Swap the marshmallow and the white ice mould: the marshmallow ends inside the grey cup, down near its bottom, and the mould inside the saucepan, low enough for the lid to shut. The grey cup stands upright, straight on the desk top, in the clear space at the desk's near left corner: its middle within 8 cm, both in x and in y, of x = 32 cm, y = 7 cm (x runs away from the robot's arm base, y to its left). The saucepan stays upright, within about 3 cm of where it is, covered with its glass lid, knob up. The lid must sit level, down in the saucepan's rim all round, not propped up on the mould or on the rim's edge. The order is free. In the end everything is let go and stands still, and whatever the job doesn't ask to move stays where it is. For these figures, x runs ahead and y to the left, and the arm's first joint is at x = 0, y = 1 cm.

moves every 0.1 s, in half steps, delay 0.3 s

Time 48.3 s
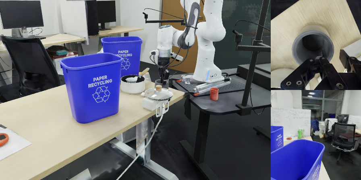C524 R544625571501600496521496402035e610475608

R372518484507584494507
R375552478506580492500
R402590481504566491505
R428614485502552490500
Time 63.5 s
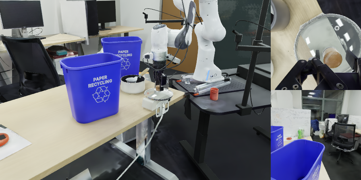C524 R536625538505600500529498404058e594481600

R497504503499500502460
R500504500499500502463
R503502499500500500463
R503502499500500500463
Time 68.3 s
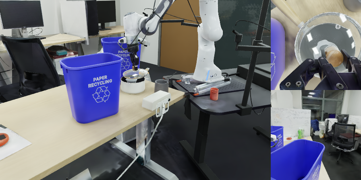C524 R501613595510599503529500404037e592480614

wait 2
R486508496498500499490
R474516494499500497490
R471524492
R468532493
R470534494
R474534496
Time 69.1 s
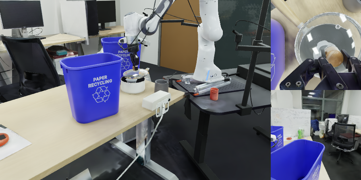C524 R501613595510599503528500404037e591480614

R474530496
R476524496
R474520496
R471516497
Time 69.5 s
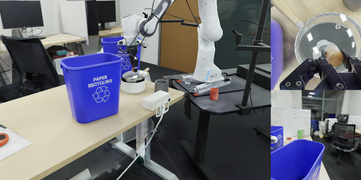C524 R501616595512599502528499404037e588481614

R469516496
R469516496
R469518496
R469518496
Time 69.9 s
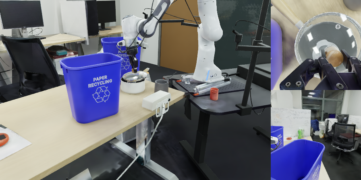C524 R500617594512599502528499404037e587482614

R471520497
R474520496
R476520496
R476518496
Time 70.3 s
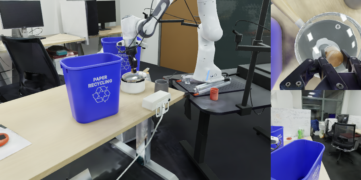C524 R499617594512599502528498404037e586482614

R476516496
R476516496
R479514498
R485512500
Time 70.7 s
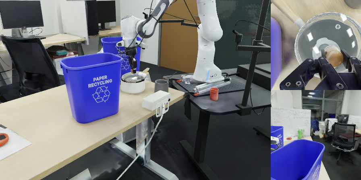C524 R499618594512599502528498404037e585483614

R491508501
hold
hold
hold
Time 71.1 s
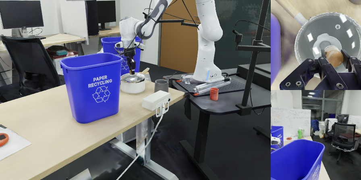C524 R496619594511599502529498404037e583484614

hold
hold
hold
hold
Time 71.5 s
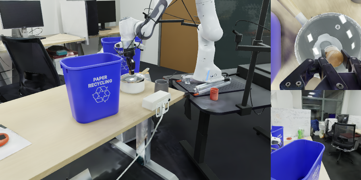C524 R496619594511599502529499404037e583484613

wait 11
R504500502501500498521
R504500502501500498521
R502500501501500498521
R503498499500500500514
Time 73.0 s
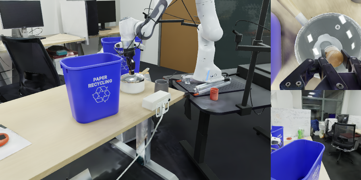C524 R496620594511599502529499404037e583484613

R503498499500500500505
hold
hold
hold
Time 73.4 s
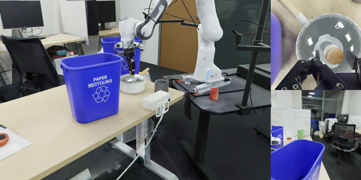C524 R496620594511599503528499404058e583484613

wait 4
R501480498
R501462498
R503426499500500500507
R504396500499500497507
R507390499499500497510
R506394496497500497505
R507428494
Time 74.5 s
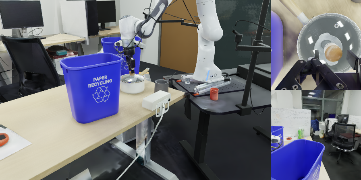C524 R495614594510599503528500404065e586483613

R506460492496500494500
R504486491496498494500
R505496489496498494500
R502498490496498494500
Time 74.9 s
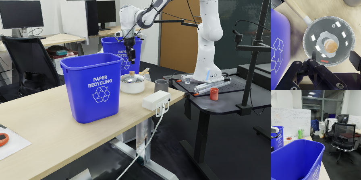C524 R496601595509600504528502404070e593479614

R502498490496498494500
R499498491495498496500
R497498492
R495500496
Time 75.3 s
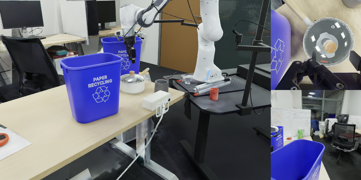C524 R496601595510599504528501404070e594479614

R496502498
R496504500
R497504501
hold
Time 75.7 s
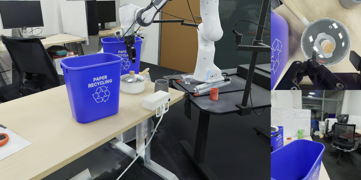C524 R496600594511599503529499404070e593479614

hold
hold
hold
hold
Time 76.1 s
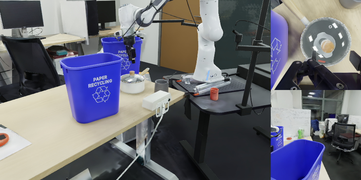C524 R496601594512599502529499404070e593480614

hold
hold
hold
hold
hold
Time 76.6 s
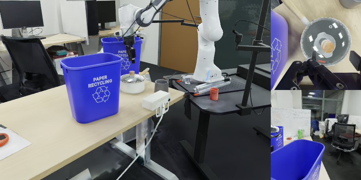C524 R496601594512599502529499404070e592480614

hold
hold
hold
hold
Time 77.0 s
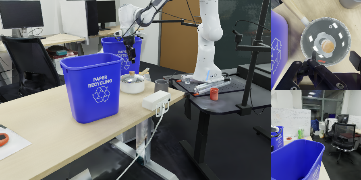C524 R496601594512599502529499404070e592480614

hold
hold
hold
hold
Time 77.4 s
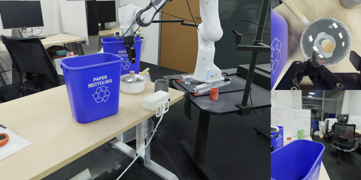C524 R496601594512599502529499404070e592480614

done
